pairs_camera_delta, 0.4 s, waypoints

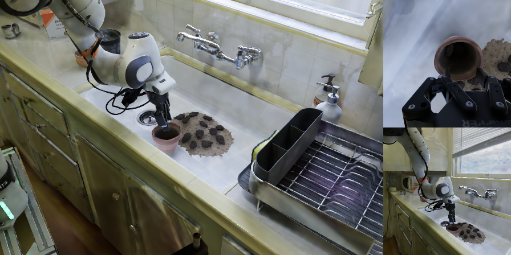R -88 -15 1262, 20 76 61, 8 -64 77, 53. Camera 918, 0 -78 -63

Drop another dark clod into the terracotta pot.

position x=-6 y=+0 z=-10 rotation rx=+0.0 ry=-0.8 rz=-0.6 grip=-1
